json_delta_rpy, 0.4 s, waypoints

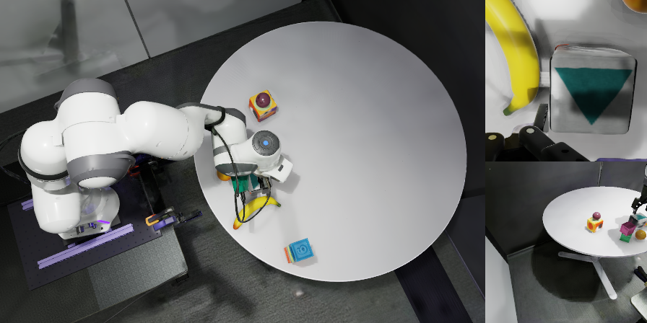R 530 -119 108, 0 1 -100, 16 99 1, 88. Camera 346 -398 1423, 11 25 -96, 92 -39 0

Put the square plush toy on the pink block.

{"arm": {"position": {"x": 4.5, "y": -4.5, "z": -55.4}, "rotation": {"roll": -0.4, "pitch": 0.0, "yaw": -0.1}}}
